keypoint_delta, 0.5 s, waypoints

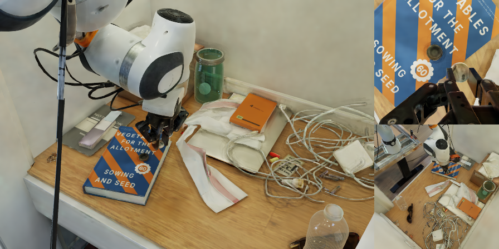R -67 572 653, -13 99 11, 81 5 58, 24. Camera 662, 0 62 78, 100 0 0

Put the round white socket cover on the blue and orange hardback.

R428501544518501508475498485
